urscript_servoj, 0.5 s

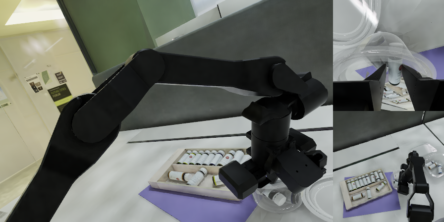R joints -32 146 120 -65 -20 93, 441 -209 43, 18 29 -94, -81 58 2, 27. Camera 74 -336 359, 75 61 -25, 51 -78 -37
servoj([-0.5636, 2.5444, 2.0958, -1.1282, -0.3409, 1.6310])
rq_move(175)

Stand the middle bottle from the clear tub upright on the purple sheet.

servoj([-0.5622, 2.5455, 2.0968, -1.1266, -0.3375, 1.6295])
rq_move(212)
